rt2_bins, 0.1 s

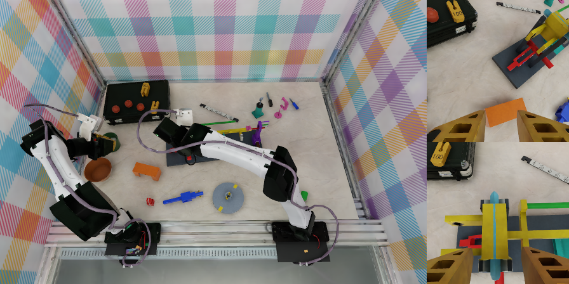R 316 108 197, 70 11 -71, 13 -99 -3, 39. L 257 355 239, 54 -55 -64, -51 -82 27, 24. Camera -163 1 960, 50 1 -87, -1 -100 -1

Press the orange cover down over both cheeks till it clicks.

0 128 128 128 128 128 128 146 128 128 128 128 128 128 188
